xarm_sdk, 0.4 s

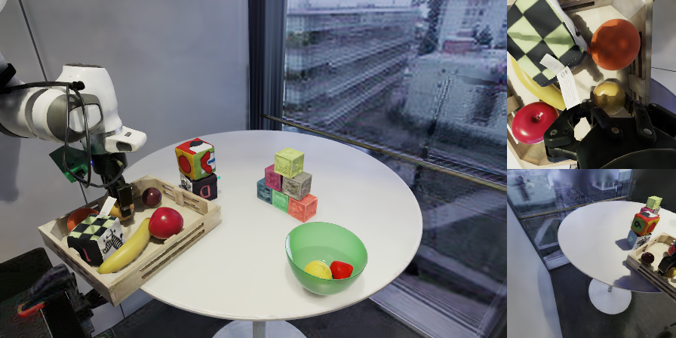R 369 184 38, -1 1 -100, 1 100 1, 56. Camera 190 -490 483, 60 64 -48, 72 -69 0
arm.set_servo_cartesian([369.4, 184.2, 38.3, 179.6, -0.5, 179.3])
arm.set_gripper_position(537)

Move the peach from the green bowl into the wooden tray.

arm.set_servo_cartesian([386.2, 185.1, 36.2, 180.0, -0.3, 178.8])
arm.set_gripper_position(147)
